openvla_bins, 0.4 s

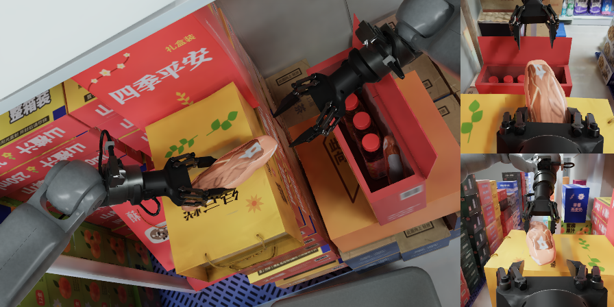R 103 -46 900, -69 57 44, -37 -81 46, 72. L -8 44 944, 92 -9 38, 28 84 -47, 60. Camera 890, -36 -33 -87

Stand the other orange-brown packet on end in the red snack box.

118 139 138 130 126 130 206 128 128 128 128 128 128 57
